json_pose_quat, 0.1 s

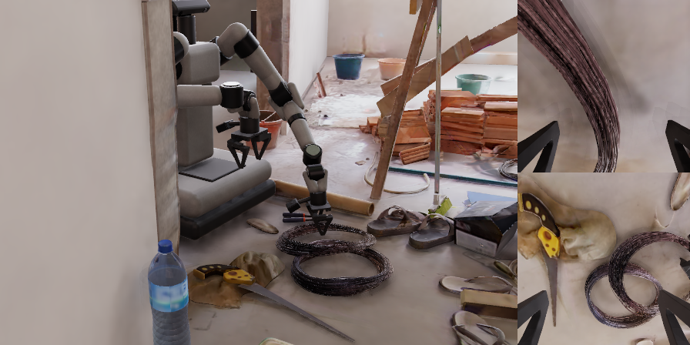R 356 -175 332, -1 1 -100, 0 100 1, 89. L 451 112 27, 7 5 -100, -64 77 0, 89. Camera 1239 -1474 866, -52 79 -34, 84 55 0
{"right": {"position": [0.356, -0.175, 0.332], "rotation": [0.004, -0.002, -1.000, -0.006], "gripper": 0.089}, "left": {"position": [0.451, 0.112, 0.027], "rotation": [0.042, -0.340, 0.939, 0.014], "gripper": 0.089}}

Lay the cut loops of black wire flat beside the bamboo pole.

{"right": {"position": [0.356, -0.173, 0.334]}, "left": {"position": [0.451, 0.110, 0.027], "rotation": [0.040, -0.337, 0.940, 0.010]}}
